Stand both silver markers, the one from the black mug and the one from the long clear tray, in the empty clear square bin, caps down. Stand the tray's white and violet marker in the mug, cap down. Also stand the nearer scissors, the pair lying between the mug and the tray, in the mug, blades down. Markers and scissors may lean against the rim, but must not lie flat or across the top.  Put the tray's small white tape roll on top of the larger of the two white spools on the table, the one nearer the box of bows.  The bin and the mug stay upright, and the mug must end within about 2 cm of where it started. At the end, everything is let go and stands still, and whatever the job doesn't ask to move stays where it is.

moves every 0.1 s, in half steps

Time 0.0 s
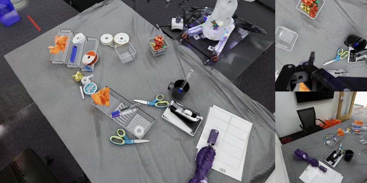C563 R521638426516598488580480443088e619560483

R514518486502500502460
R530536472502500502460
R544554456503500505460
R554562447503502506463
R558564445503504508472
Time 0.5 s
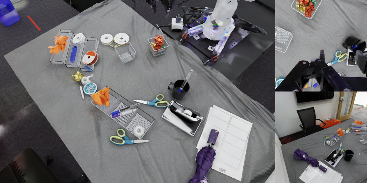C563 R526646420516598490581481444054e620560483

R546542462501504508481
R547540466501504508491
R549542466501504510500
R554550461503504510500
R544538470503504510500
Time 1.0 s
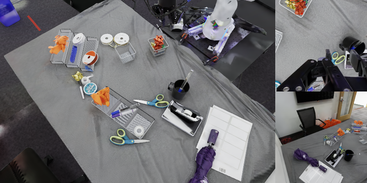C563 R534656411514599492581484444040e622560482

R545542468503504510500
R545544466503504510500
R552552461503504510500
R542538471501502508500
R542540469503502508500
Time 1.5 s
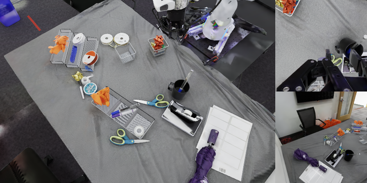C563 R543665404511599494581487443040e622560481

R541544465503504510500
R546552458503504510500
R537542469503504508500
R537548467503502508500
R535552462503504508500
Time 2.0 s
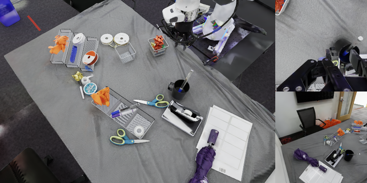C563 R551673397508600495582491443040e622560479

R542560455505504509500
R533546464503502508500
R536550460503502508500
R536552458503502508500
R538556457505504509500
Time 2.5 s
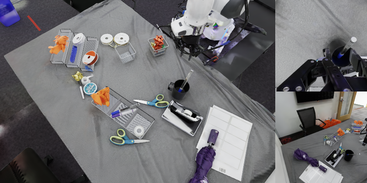C563 R558682390505600497582494443040e620560474

R533546464503504506500
R529542468503502506500
R522536471501502506500
R518532474501502506500
R517528478501502506500
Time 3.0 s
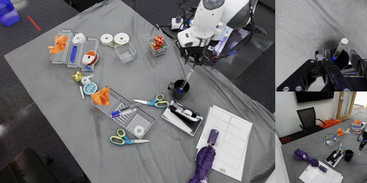C563 R564689384503600499582497443040e618560469

R515524480501504506500
R512520484501504506500
R510516485
R510516485
R510514485
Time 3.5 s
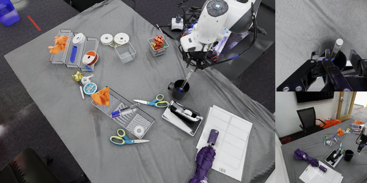C563 R567693382502600500581498442040e617560466

R510514485
R506510489
R503508492
R501504494
R499502496
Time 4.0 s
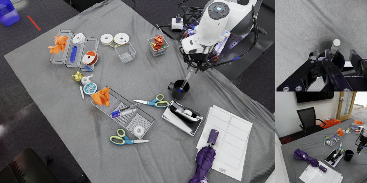C563 R568694381502600500581498442040e616561464

R499500496
R499500496
R501502496
hold
hold
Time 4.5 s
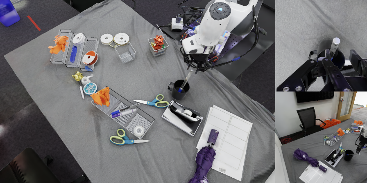C563 R568694380500600500581499441040e616561464

hold
hold
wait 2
R500516502
R500530502
R499532504
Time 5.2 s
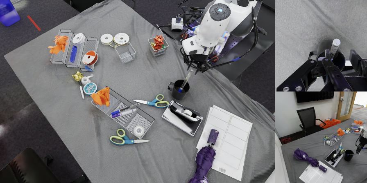C563 R568696380500600499581499441040e616561464

R497536504
R498534502
R496530501
R496526501
R496524501
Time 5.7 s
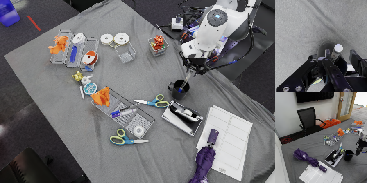C563 R568702381500600499581499441040e613562460

R496522501502498500500
R495520503
R494520501
R494514501
R494510501
